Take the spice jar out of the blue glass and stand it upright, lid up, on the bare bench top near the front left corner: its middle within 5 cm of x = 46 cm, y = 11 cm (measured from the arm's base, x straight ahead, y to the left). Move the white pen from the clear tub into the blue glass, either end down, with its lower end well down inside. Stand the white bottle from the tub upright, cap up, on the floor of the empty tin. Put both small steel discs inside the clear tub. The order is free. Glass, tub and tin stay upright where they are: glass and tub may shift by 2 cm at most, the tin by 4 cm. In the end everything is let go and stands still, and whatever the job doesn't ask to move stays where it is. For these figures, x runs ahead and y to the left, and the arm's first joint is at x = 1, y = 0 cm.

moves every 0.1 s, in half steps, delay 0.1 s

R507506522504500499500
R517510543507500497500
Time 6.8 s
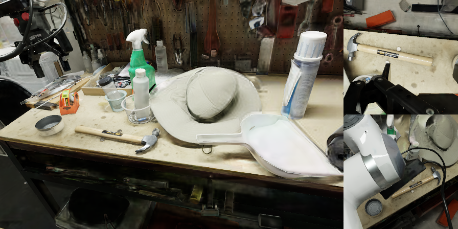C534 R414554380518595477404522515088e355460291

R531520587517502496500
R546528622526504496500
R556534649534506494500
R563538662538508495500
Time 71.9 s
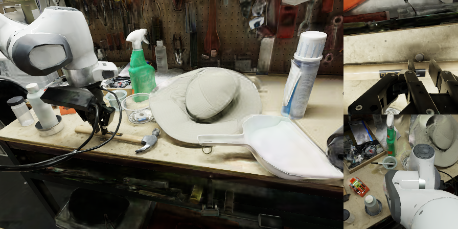C534 R434601375500600500406499535027e368464308

R493486488501494496500
R493486488499496496500
R493488488
R493490488
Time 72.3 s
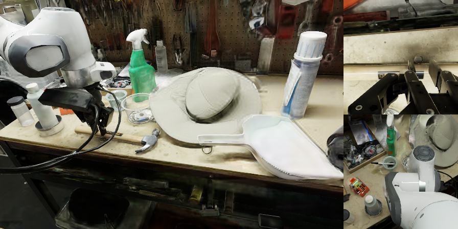C534 R434600375500600501406500533027e368464307

R494492492
R497496495
hold
hold
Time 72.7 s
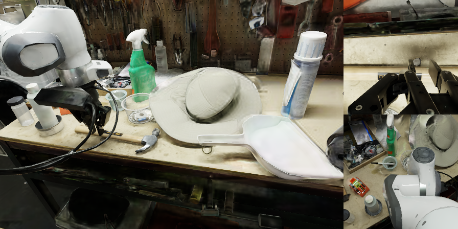C534 R433599374502600501405501531027e366463305

R501504502
R501504502
R503502503
R503502503
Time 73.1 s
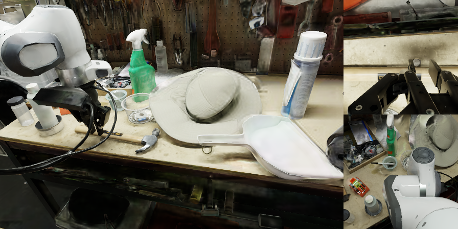C534 R432599374502600500405501532027e366463305

R503502503
R503502503
R503502503
R503516505
R505530505
R503540505
R501544504
R499540504
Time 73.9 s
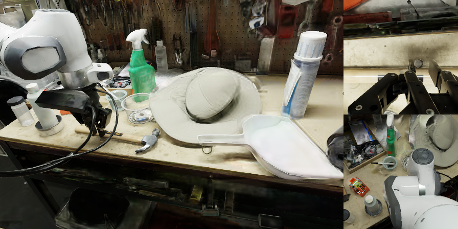C534 R433601374502600500405502532027e367463306

R499534504
R499526504
R497522503
R497514505
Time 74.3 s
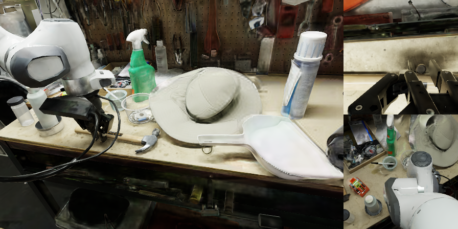C534 R433606374502600499405503532027e370465310

R497510505
R497506505
R497504505
R497504505
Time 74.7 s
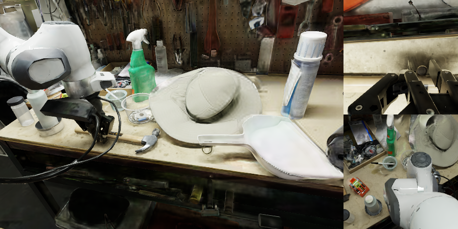C534 R433607374503600499405503532027e370465310

R497504505
R497504505
R497504503
hold
hold
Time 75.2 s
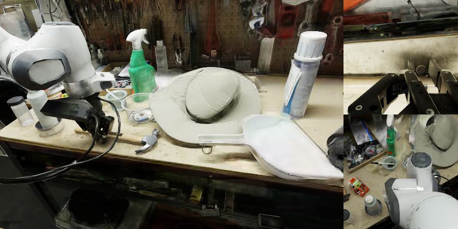C534 R433608374502600500406502533027e370465311

hold
R500500500500498500473
R500500500500498500473
R500502500500498500475
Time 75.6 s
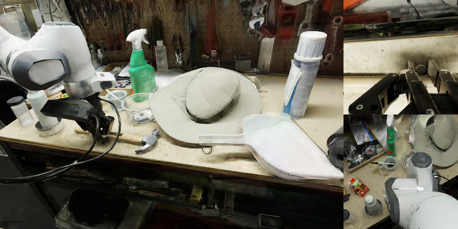C534 R433607374502600500405501533020e370465311

R500502500500500500486
R500502500500500500486
R500502500500500500486
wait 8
R499500494
R496498489
R495494485
R494492480
R493474478
R493458476
R491432477
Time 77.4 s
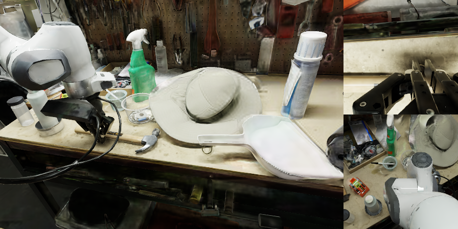C534 R433607374502600501405501532014e370465310

R490406481
R488414481
R488430481
R490452479
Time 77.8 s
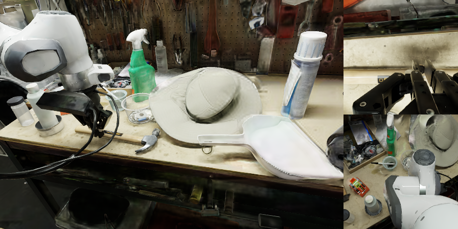C534 R433600374502600502405501533014e367463306

R491470477
R491478475
R491478475
R494478480
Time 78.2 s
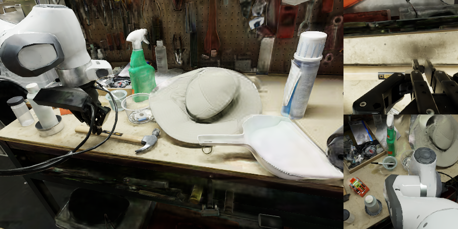C534 R433598374501600502405501532014e366463304

R495480486
R496486493
R499496498
R500502500
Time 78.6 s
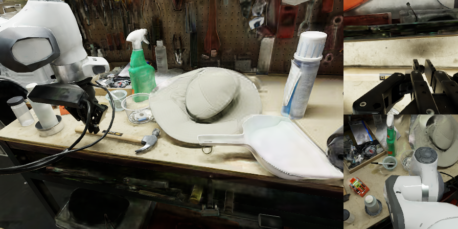C534 R432595371502600501405501531014e364462301

R502506500
R503506503
R503504503
R503504503
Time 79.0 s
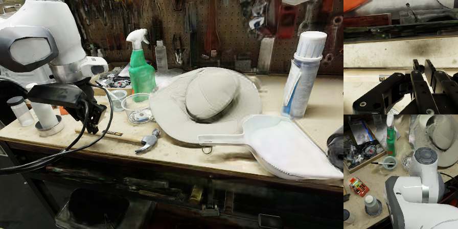C534 R431595371501600500405501532014e364462301

R505504503
R505504503
R505504503
R505504503
R518494521500504500490
R531482536500510500490
R558466569500524500490
R577456594500536502490
R592452616500550502490
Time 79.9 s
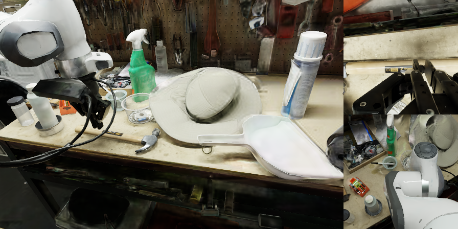C534 R438591377503600501409503541014e366463304

R599452630499560504490
R594458633499562506490
R587464631501560506490
R564490611501548506490
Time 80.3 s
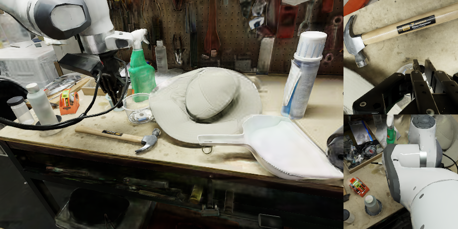C534 R451583390505600500423504563014e372466313

R544514592501538506490
R522558565500530508490
R508588545500528508490
R500596529501520506490
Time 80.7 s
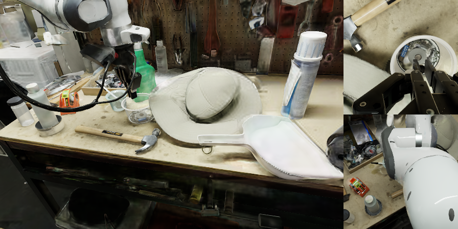C534 R459587401503600498438503578014e379473323

R498592524503512503490
R498574524506506501490
R497558524506504501490
R495534521506502501490
